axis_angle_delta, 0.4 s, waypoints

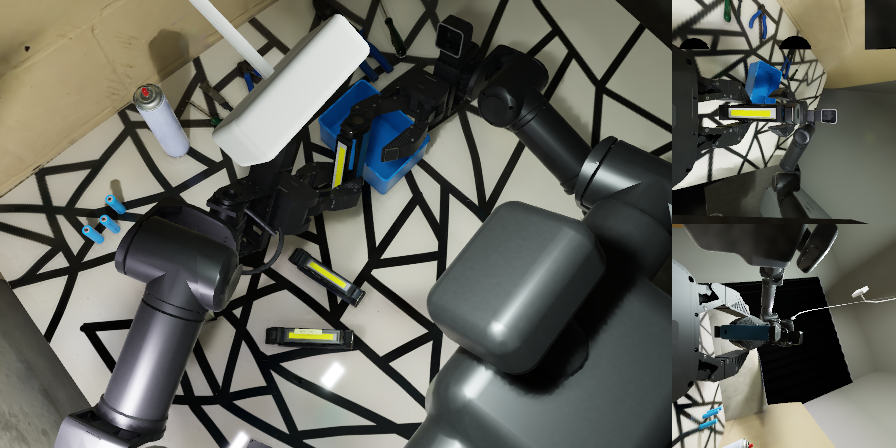R 345 -150 304, 7 95 29, 97 0 -23, 65. L 338 -89 284, -15 -74 -66, -97 -1 23, 36. Camera 130 190 1201, 18 -22 -96, -78 -63 0

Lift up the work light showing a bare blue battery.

right position: 0.1 3.6 1.1; rotation: 0.03 -0.09 0.99 0.5; gripper: 6.0
left rotation: -0.26 -0.94 -0.24 0.1; gripper: 0.0
